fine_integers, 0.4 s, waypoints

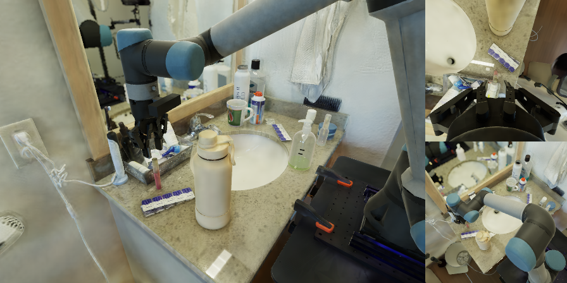R 594 253 149, 0 0 -100, -17 99 0, 40. Camera 121 582 499, 53 -67 -51, -79 -62 0
59359,25339,14876,2695,-31251,65,4007

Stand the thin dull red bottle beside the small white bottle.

59605,25308,9744,2700,-31258,38,4047
